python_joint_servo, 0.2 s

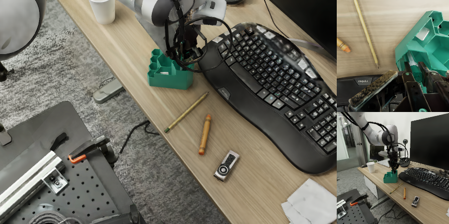R joints 25 38 -7 -102 5 139 15, 627 211 103, 0 0 -100, -1 100 0, 18. Camera 265 -309 886, 27 44 -86, 85 -52 0
arm.servo_j([0.431, 0.655, -0.120, -1.772, 0.083, 2.426, 0.254])
arm.gripper.move(0.018)

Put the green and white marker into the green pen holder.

arm.gripper.move(0.044)
